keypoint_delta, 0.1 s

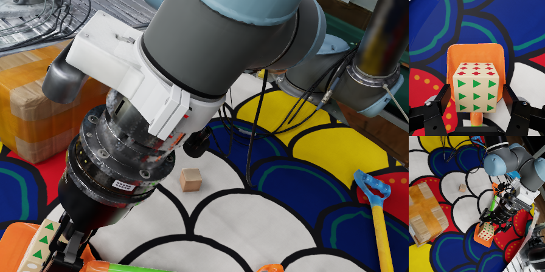R -96 395 235, -37 93 0, 0 0 100, 78. Camera 455, 13 61 78, 98 -21 0

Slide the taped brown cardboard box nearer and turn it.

R507483500500501490500501510
